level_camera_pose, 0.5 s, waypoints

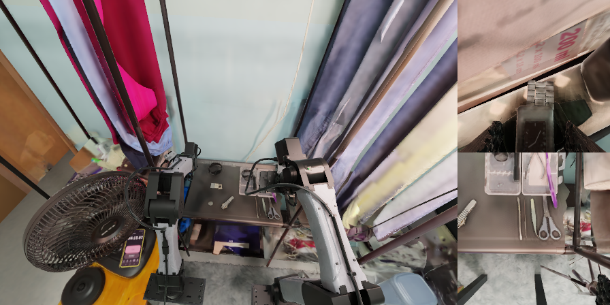R 188 541 368, 5 89 45, 100 -1 -9, 94. L -244 764 592, -56 74 37, 55 -1 84, 44. Camera 843, 3 72 70, 100 -4 0
R547635342505589545600499491094 L439691398444574537555499584044

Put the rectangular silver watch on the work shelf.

L440692398447576538558500582039
